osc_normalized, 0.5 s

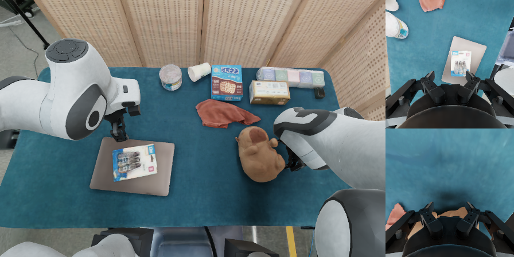R 419 -324 46, -4 17 -99, -96 -27 0, 85. L 406 245 223, 0 0 -100, -95 -30 0, 85. Camera 173 3 832, 37 3 -93, 11 -99 1

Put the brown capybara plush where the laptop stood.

[-0.110, 0.402, 0.000, 0.000, 0.000, 0.000, -1.00, 0.000, 0.000, 0.000, 0.000, 0.000, 0.000, -0.99]
